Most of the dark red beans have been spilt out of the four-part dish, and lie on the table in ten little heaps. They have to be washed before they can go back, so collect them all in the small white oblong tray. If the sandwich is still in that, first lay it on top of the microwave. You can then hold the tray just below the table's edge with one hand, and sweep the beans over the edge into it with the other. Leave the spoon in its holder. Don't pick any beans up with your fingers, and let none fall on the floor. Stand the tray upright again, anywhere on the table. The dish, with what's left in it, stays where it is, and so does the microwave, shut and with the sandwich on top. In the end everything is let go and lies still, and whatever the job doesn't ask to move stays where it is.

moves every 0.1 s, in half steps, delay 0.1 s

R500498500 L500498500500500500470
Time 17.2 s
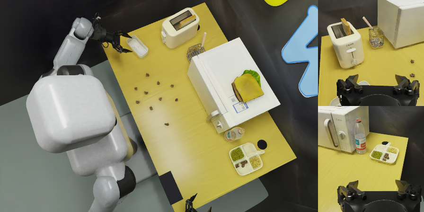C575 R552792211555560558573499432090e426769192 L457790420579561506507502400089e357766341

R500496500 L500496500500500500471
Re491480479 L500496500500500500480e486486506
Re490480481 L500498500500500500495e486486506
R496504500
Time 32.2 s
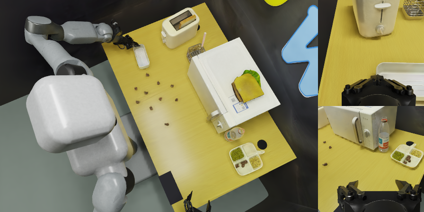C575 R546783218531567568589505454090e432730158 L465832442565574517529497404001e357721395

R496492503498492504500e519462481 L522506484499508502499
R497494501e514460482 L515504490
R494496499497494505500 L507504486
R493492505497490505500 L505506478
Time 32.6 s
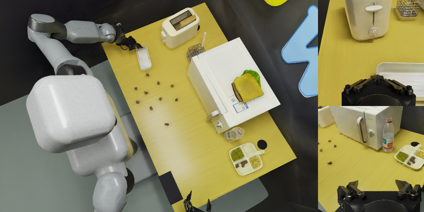C575 R545781219525568569591507459090e435724155 L469833439566574514525497403001e360721397

R494488506498488504500 L507504470
R494490506498490504500e524464485 L506504472
R494488506498490504500e525456484 L507502470
R490490506497488505500 L505502469
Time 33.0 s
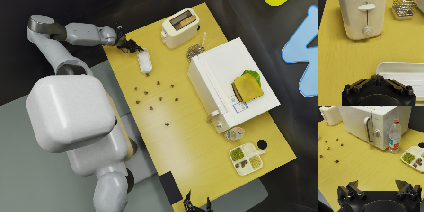C575 R544779221519569570594509466090e439720153 L470833434566574514525497403001e359722396

R490488506497486505500 L506502467
R495490504498490504500 L504502480
R498490504498492504500e525462491 L505502478
R493488505497490505500e529456488 L504502475
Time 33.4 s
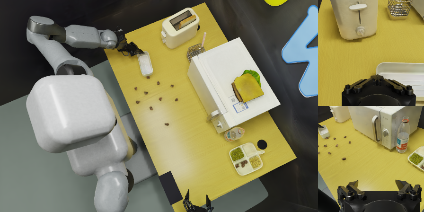C575 R542776222511570570596512474090e444715151 L472834429566574514525496403001e358722395

R488490505496486507500 L506502467
R493492505498490504500 L502502479
R497490505499492502500 L503502477
R492488507498488504500e528466494 L504502475
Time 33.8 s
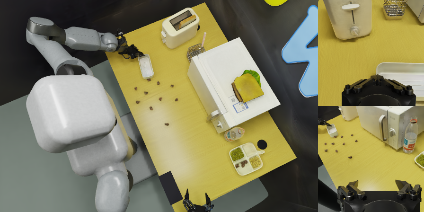C575 R539774224502572570597515482090e450709149 L473834425566574514525497403001e357723395

R494486508497486505500e535458494 L508502468
R495494502497492505500 L506502480
R495492504498492504500 L507500479
R492488507498488504500 L506500476
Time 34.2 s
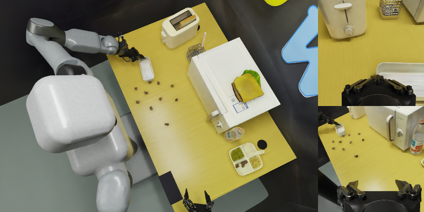C575 R538772225496572569598517488090e454704149 L474834420566574514525496403001e357723394

R493486510497486505500e535468498 L508500468
R498492504498492504500e525464500 L505500478
R495494502498492504500 L504500480
R494492503498490504500 L505500478
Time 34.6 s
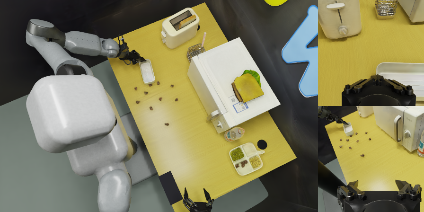C575 R536769227488573568598520496090e460700148 L475834416566574514525496403001e357724393

R494488508498490504500 L507502474
R496490507498492504500e524474501 L508500477
R498492504498494504500e521470502 L503492486
R496498500496494503500 L502486492
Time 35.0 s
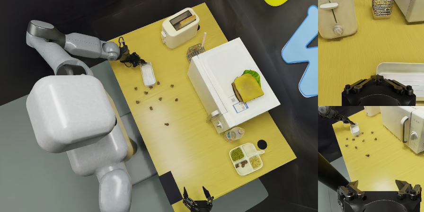C575 R535767229482573566597522502090e463698149 L476834411566574514525496403001e356725393

R497496501499494502500 L500486496
R499496502499494502500 L500486496
R499496502e514478503 L502488496
R499496502499496502500e512472504 L502488496
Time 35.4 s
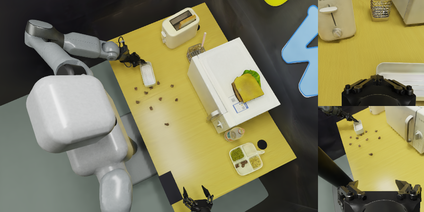C575 R534766229478573565597523506090e466696149 L476831410566574514525496403001e355724392

R496500498 L499492497
L500494500
R500498500 L499494502
R500496500e505480503 L499490502
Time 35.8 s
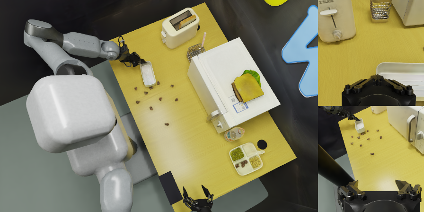C575 R534766230477573564597524507090e468692149 L476829410566574514525496403001e355723392

R498496499500498500500e507474504 L499490502
R497502496 L500490500
L498492499
R502496501500498500500 L498492499
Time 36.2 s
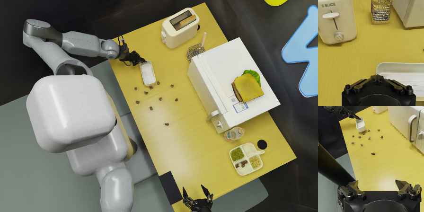C575 R533766229476573564597525508090e469690150 L476827411566574514525497403001e354722392

R501496503 L498492499
R499498502e509476505 L500490500
R499498502e511472506 L500492500
R495502497 L500496500
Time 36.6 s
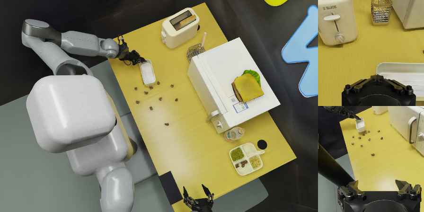C575 R534765230476573564597524509090e469688150 L476825411566574514525497403001e354722391

hold
hold
hold
hold
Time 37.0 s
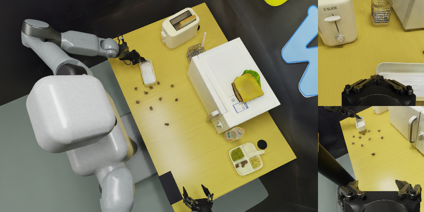C575 R534765230475573564597525509090e469687150 L476825411566574514525497403001e353721391

hold
hold
hold
R503504511499498502500 L494500490
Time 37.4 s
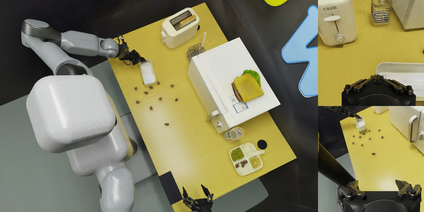C575 R533765230475573563596525509090e470687150 L476825411566574514525496403001e353721391

R504508522 L490500481
R503512529501496503500 L487500477
R503514529 L489498478501498498499
R506514528499496502500e531498505 L489498478
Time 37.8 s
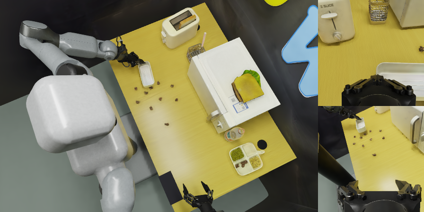C575 R534767234473573563596526511090e473688151 L474825407566574514525496403001e351721389

R504514527e531498505 L488500476500498500499
R503514529499496502500 L489498478
R503514529 L489498478500498500499
R505514530499496502500 L489498478
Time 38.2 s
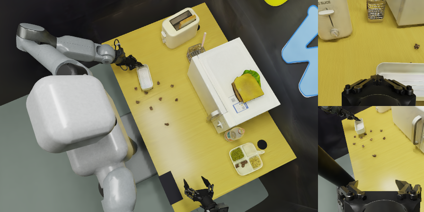C575 R535769239471573562596527512090e478689151 L471825402565574515526496404001e348721386

R503514529 L490498477501498498499
R505512530502496501500 L488500476
R502510522 L490502481
R503512520500496500500 L491500484502498501499
